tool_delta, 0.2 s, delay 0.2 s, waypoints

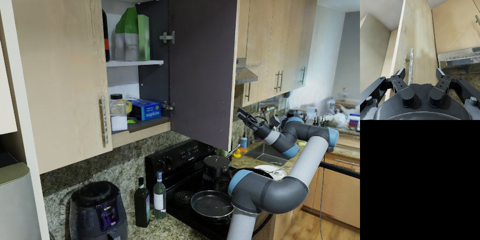R 269 264 1069, -79 -57 21, 25 0 97, 78. Camera 1011, 0 27 96, 100 0 0

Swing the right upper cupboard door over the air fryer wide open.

R521499493499500499499
